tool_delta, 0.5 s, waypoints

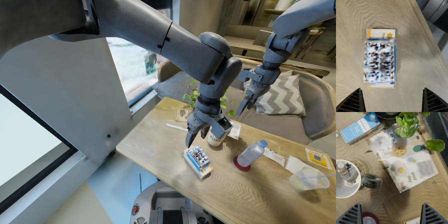R 413 432 449, 5 100 0, 86 -4 51, 80. L 126 459 278, 0 100 0, -85 0 -52, 80. Base. Camera 685, 0 70 71, 100 0 0

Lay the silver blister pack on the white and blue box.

R500500500500500500502 L500499498500500500502 B500500500
